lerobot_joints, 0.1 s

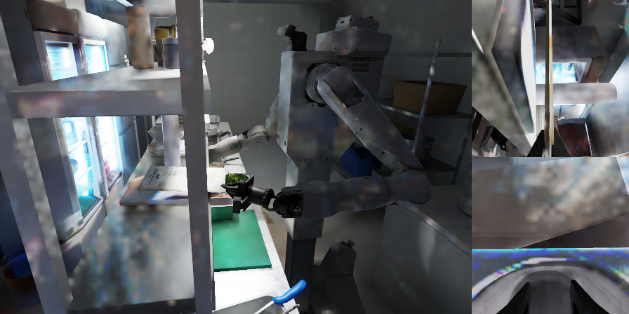R joints -21 -24 13 48 -32 -28 -20, 699 -502 77, 56 -39 -73, -34 -91 22, 31. L joints -37 32 26 -117 127 37 5, 428 388 439, 86 -51 5, -6 1 100, 5. Camera 472 1241 856, -9 -94 -34, -100 10 0
{"right_j1.pos": -21.2, "right_j2.pos": -23.8, "right_j3.pos": 13.2, "right_j4.pos": 48.0, "right_j5.pos": -31.5, "right_j6.pos": -27.8, "right_j7.pos": -19.9, "right_grip.pos": 34, "left_j1.pos": -36.5, "left_j2.pos": 31.5, "left_j3.pos": 25.6, "left_j4.pos": -116.9, "left_j5.pos": 127.4, "left_j6.pos": 36.9, "left_j7.pos": 4.9, "left_grip.pos": 5}

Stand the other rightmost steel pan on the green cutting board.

{"right_j1.pos": -20.4, "right_j2.pos": -21.2, "right_j3.pos": 12.9, "right_j4.pos": 50.2, "right_j5.pos": -29.9, "right_j6.pos": -25.8, "right_j7.pos": -29.0, "right_grip.pos": 78, "left_j1.pos": -32.3, "left_j2.pos": 34.2, "left_j3.pos": 23.2, "left_j4.pos": -114.6, "left_j5.pos": 130.4, "left_j6.pos": 35.7, "left_j7.pos": 1.2, "left_grip.pos": 0}
